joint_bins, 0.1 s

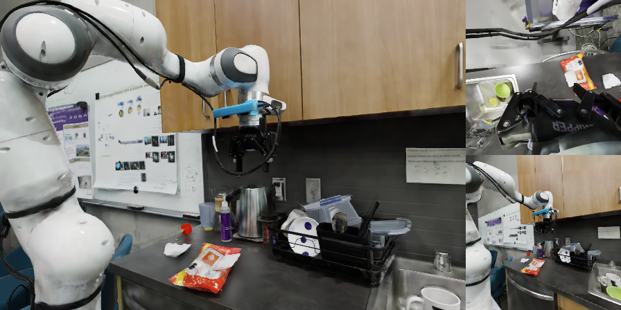R joints -7 -18 -10 -114 -6 90 -10, 402 -163 354, -14 -1 -99, 11 99 -3, 89. Camera -209 -536 429, 82 58 -3, 58 -82 -4

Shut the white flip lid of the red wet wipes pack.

129 131 126 126 132 133 124 141
